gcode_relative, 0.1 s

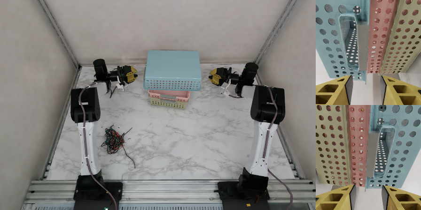R 545 -233 126, 24 97 -1, -5 2 100, 30. L 565 171 124, 15 -99 -1, -3 1 -100, 30. Camera -94 39 834, 54 1 -84, 0 -100 -2

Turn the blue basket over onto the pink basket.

T1 G91 G1 X0.0 Y-1.3 Z0.0 A0.0 B0.0 C0.0 S29.7
T2 G91 G1 X0.1 Y1.6 Z-0.3 A-0.1 B-0.1 C0.2 S30.2
